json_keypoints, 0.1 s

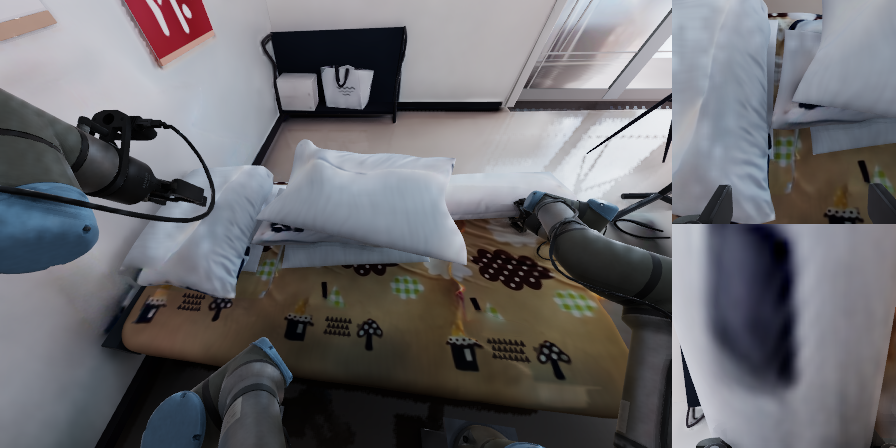R 844 -644 118, 90 29 -33, -31 -10 -94, 67. L 373 375 570, 49 1 -87, 3 -100 0, 88. Camera 68 -3 907, 62 11 -78, 12 -99 -5
{"right": {"points": [736.2, -679.0, 157.4, 857.6, -639.7, 158.7, 830.5, -648.8, 77.0]}, "left": {"points": [314.5, 373.8, 674.5, 374.2, 321.4, 569.7, 371.2, 429.0, 569.5]}}

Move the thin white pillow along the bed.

{"right": {"points": [730.2, -680.3, 155.5, 855.1, -640.2, 164.2, 819.5, -651.7, 63.4]}}
